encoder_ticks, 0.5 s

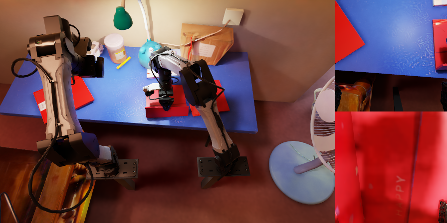R joints 32 138 112 -84 -11 -63, 304 2 29, -39 -1 -92, 92 4 -39, 87. L joints 12 78 98 -85 7 10, 274 271 309, 43 -2 -90, -1 -100 2, 94. Camera -197 2 884, 47 -1 -88, -2 -100 0
2415,3620,3328,1089,1918,1333,87,2182,2933,3160,1083,2123,2167,94

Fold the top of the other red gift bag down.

2418,3613,3228,1233,1956,1342,52,2182,2933,3160,1083,2123,2167,94
